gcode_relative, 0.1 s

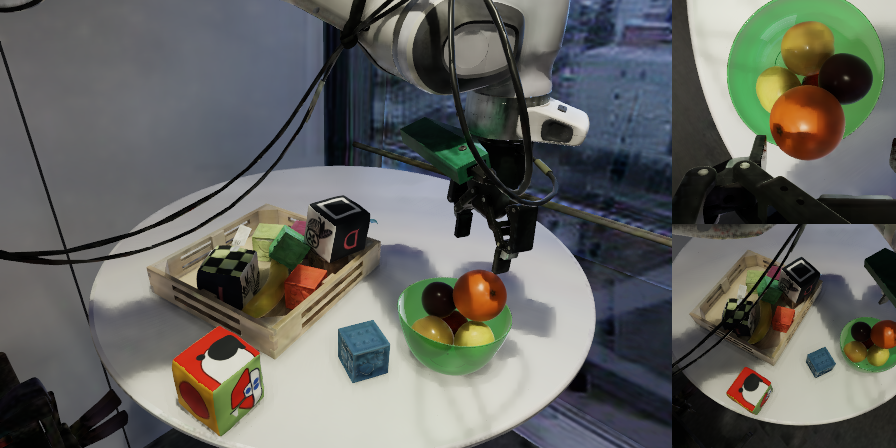R 691 -246 159, 0 0 -100, 46 89 1, 88. Camera 184 -486 492, 62 62 -48, 71 -70 0

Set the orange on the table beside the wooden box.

G91 G1 X0.4 Y0.0 Z0.0
